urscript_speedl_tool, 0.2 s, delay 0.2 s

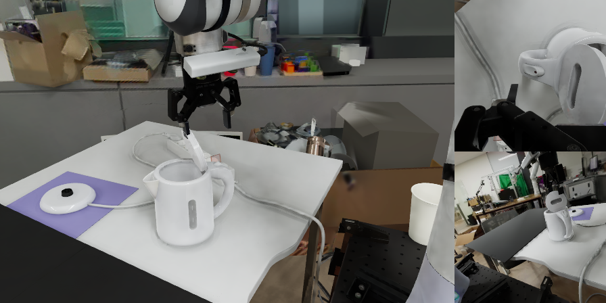R -40 292 730, 8 100 2, -89 8 -44, 88. Camera 529, 0 42 91, 100 0 0

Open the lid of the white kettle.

speedl(in_tool([0.000, -0.002, -0.002, 0.00, 0.01, 0.00]), a=5)
rq_move(0)
